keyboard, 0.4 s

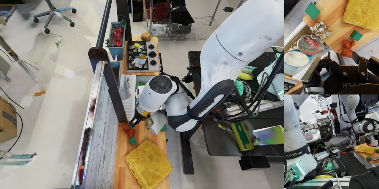R -25 730 310, -25 97 5, -61 -11 -78, 71. Camera 815, 0 84 54, 100 0 0

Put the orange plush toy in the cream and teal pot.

> a5 f2 s7 e3 j1 z2
